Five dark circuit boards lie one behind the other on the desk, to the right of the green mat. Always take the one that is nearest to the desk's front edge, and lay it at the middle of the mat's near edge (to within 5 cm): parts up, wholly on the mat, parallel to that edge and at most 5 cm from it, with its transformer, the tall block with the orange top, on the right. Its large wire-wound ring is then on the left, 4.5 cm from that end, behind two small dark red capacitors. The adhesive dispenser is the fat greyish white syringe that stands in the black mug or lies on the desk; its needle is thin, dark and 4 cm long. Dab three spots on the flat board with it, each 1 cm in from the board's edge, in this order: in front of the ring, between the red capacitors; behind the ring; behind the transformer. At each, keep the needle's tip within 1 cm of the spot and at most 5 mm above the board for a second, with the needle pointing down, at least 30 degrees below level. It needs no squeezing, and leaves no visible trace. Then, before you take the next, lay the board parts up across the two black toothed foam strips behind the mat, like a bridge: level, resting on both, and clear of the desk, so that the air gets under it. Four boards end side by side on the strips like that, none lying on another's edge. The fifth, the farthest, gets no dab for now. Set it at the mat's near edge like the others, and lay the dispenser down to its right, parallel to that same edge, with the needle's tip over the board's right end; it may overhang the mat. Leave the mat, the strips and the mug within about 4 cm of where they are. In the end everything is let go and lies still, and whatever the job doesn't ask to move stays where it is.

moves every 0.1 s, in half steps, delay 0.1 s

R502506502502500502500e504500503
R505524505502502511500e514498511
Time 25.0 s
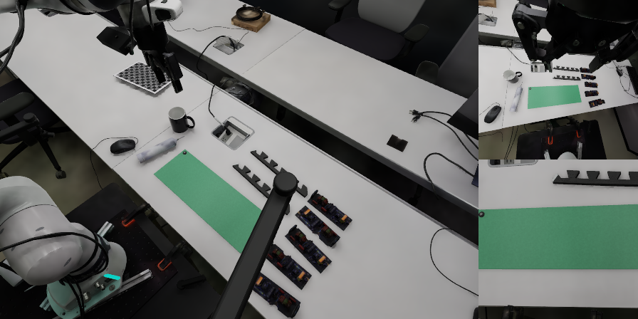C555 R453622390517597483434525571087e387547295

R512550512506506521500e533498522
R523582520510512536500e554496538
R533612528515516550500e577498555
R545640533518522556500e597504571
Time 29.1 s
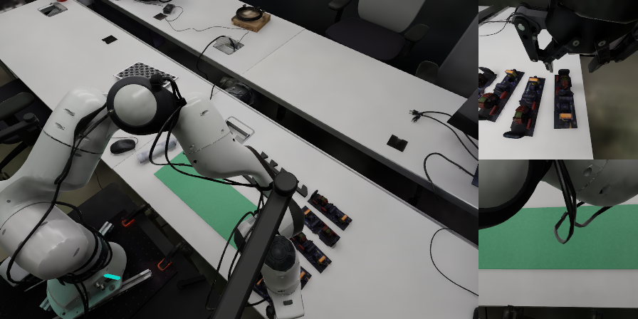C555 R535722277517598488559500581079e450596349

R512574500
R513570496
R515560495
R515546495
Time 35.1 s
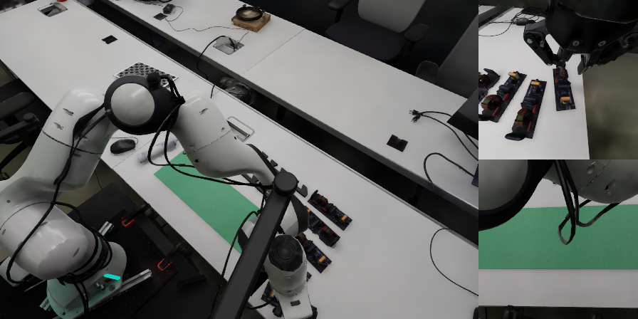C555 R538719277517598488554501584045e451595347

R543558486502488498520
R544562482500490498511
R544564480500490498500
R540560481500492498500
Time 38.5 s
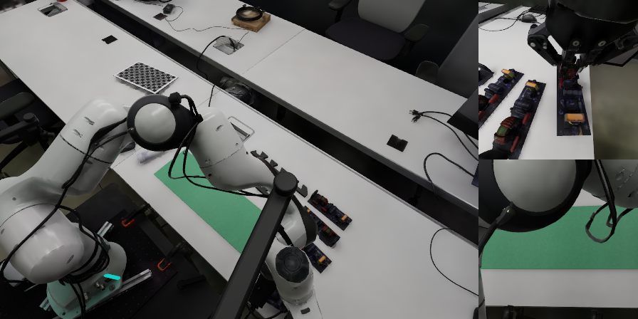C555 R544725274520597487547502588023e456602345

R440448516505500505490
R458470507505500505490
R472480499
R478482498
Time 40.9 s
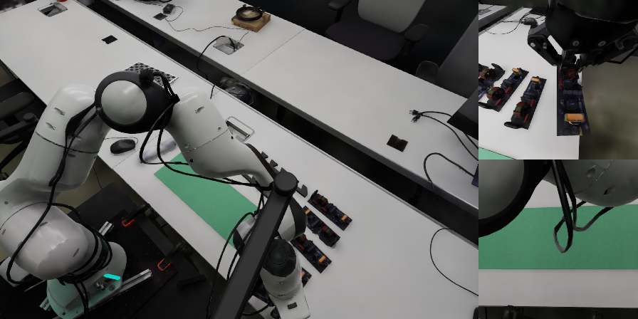C555 R535717276518598490547500588023e449591346

R504500501
R503500505e498500502
R500500512500494500490e495498505
R497500528500486502490e488496510
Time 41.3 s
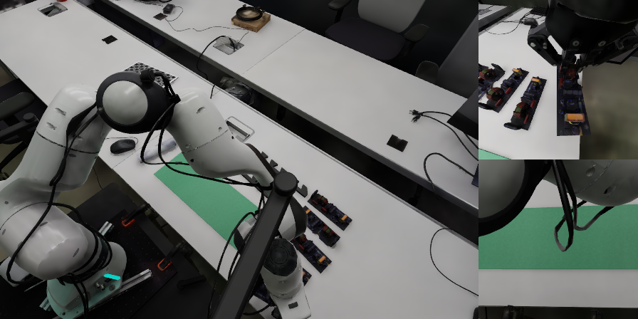C555 R536717276518598490547500588023e449591346

R492498545500474502490e479492514
R487498563499462504490e470488521
R480498578497452504490e461484523
R471496590499444506490e453478526
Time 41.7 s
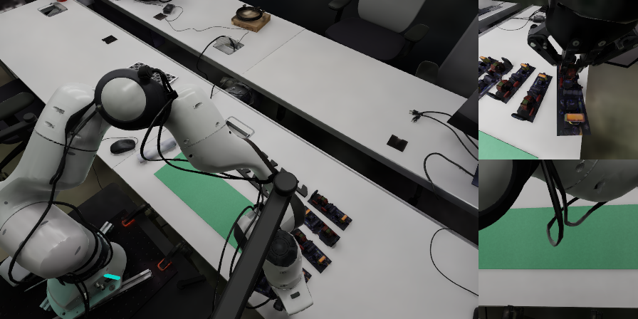C555 R536717283518598492537501593023e447591349

R461496601499436506490e444472528
R451494611501430506490e438466527
R442492619501422506490e431460524
R434490628503416505490e425454521
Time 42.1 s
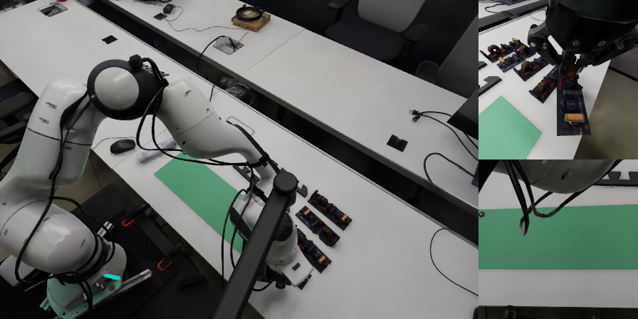C555 R533718298516599494506505600023e440591354

R425488635505412505490e420448516
R416488639507408505490e417444509
R407488640509404506490e414442505
R400488638509402504490e413442500
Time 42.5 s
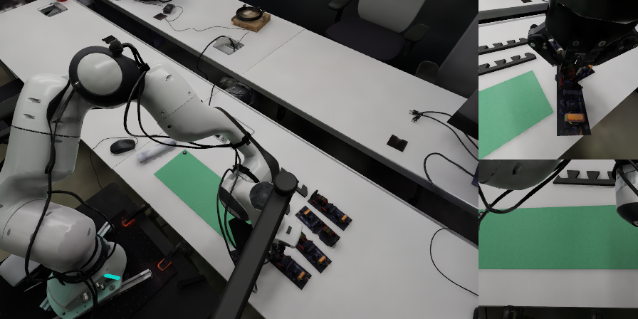C555 R524719318512599499462506592023e429588360

R392488633509400504490e412442494
R383488627509398504490e412442490
R376490622511398504490e413442484
R371490615513398504490e415442478
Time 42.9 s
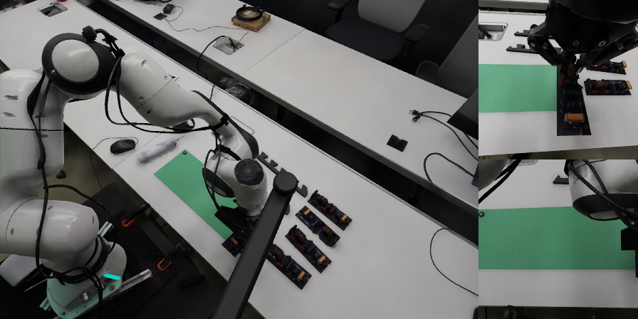C555 R511719339507600504422503562023e416584362

R369490606514398503490e417444475
R369490596514400503490e422444470
R366490587516402503490e427446466
R368490578516406503490e432446461
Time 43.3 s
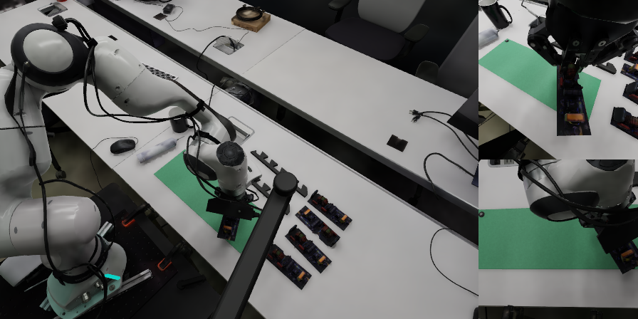C555 R493720355500600508401499515023e403581362

R370488568518410503490e438448460
R375488559518414503490e443450457
R381488549518420503490e451452456
R387490540518426503490e457454456
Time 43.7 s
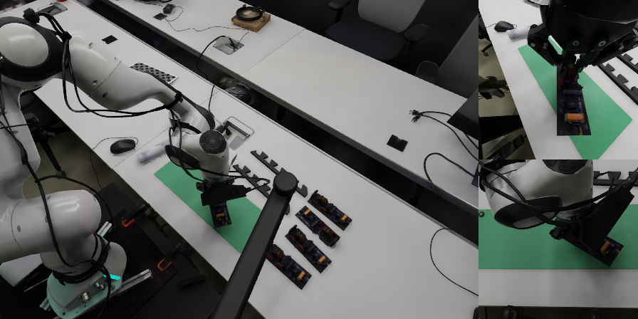C555 R475720366493599510405497469023e392578360

R396490534518434503490e465456457
R406490527518440503490e471458458
R417488521516448503490e479460460
R430488516516458503490e484462463
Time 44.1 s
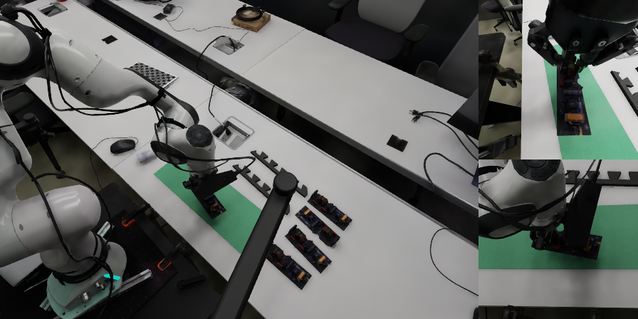C555 R462721371488599510421496439023e385575358

R443488512514468503490e492466466
R458488507514478503490e501468470
R473488503512488502490e507472473
R481488503512494502490
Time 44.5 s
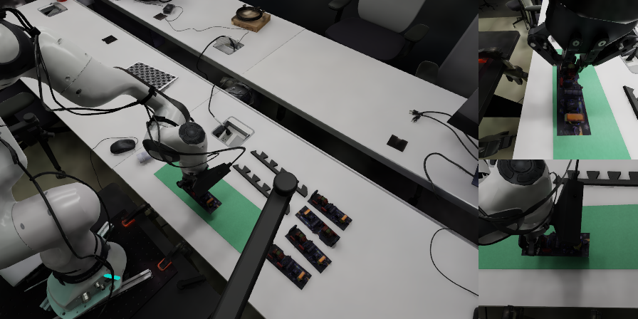C555 R455720373486598509432497427023e382574356

R486490501512496502490
R485490503512498502490
R485490503512498502490
R487490504510498502490
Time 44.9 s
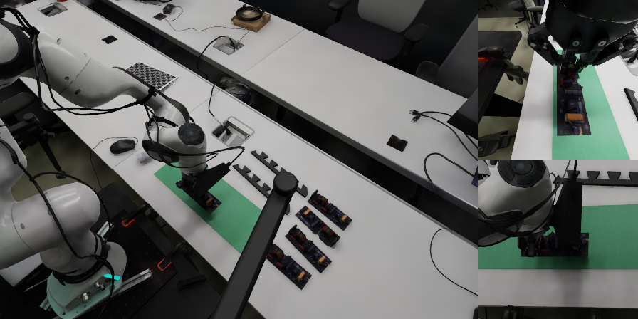C555 R454720372485598511433498426023e382573355

R491492502506500501490
R495494503
hold
R506500501
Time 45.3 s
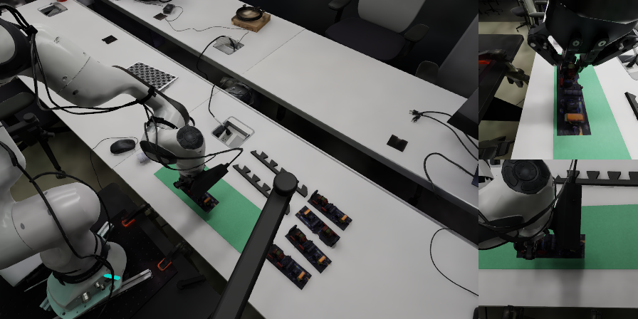C555 R452719373483597515433499426023e383570353

R506502499
R507504497
R504504499
R502504498
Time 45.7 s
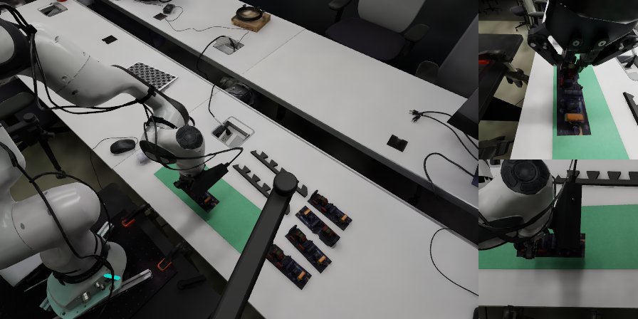C555 R453719373484598515433500426023e383570352

R500504498
R500504498
R500504498
R500504498
R502504498
R502504498
R502504498
R502502498
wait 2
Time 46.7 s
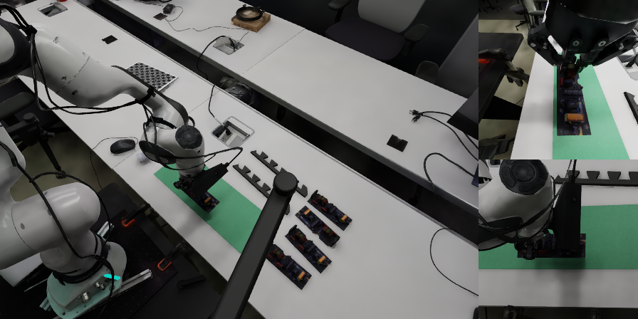C555 R453719373484598514433500426023e383570352

hold
hold
hold
R501522504
R503544505
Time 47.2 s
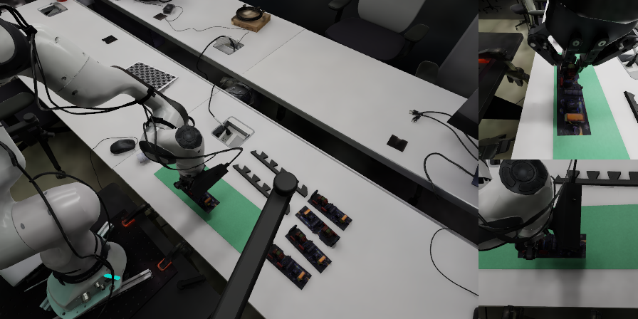C555 R453719373484598514433500426023e383571353

R504560503
R511568498
R515564495
R517560497
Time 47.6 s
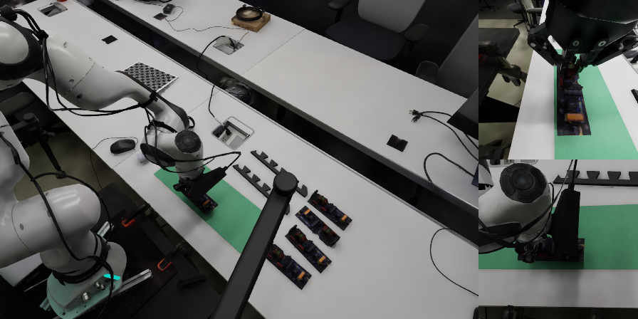C555 R452726373485598513432499427023e383576357

R514550501504494501490
R512542502504494503490
R508532503506494503490
R505524505506496503490
